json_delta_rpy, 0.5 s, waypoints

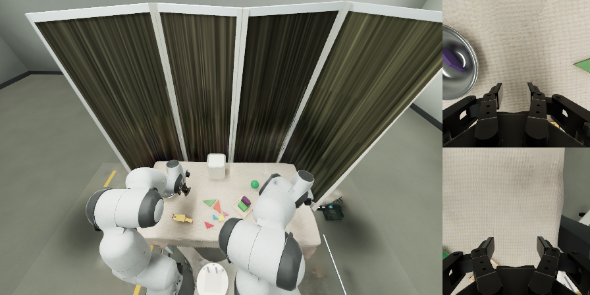R 325 -423 193, 0 1 -100, -100 3 0, 61. L 454 223 99, -1 0 -100, -20 -98 0, 35. Camera -110 -56 1147, 69 2 -72, 2 -100 0

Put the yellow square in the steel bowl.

{"right": {"position": {"x": 0.1, "y": -0.4, "z": -0.3}, "rotation": {"roll": -0.1, "pitch": 0.0, "yaw": 0.0}}, "left": {"position": {"x": -67.4, "y": -131.4, "z": -20.0}, "rotation": {"roll": 0.0, "pitch": -0.4, "yaw": -31.2}, "grip": 0.55}}
